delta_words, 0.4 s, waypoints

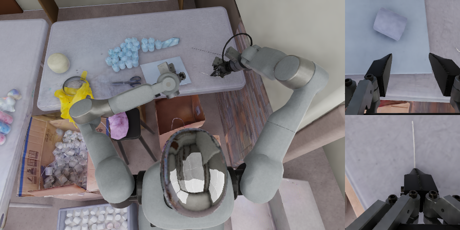R 213 1055 651, -46 86 21, 42 0 91, 0. L 24 1005 608, 18 79 59, 89 -38 24, 49. Camera 1064, -1 93 36, 100 1 0

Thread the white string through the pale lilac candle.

R right 3 down 1 near 1 tipaway 0 close 1 L right 15 down 2 near 15 tipaway 9 cw 10 tipleft 11 open 1
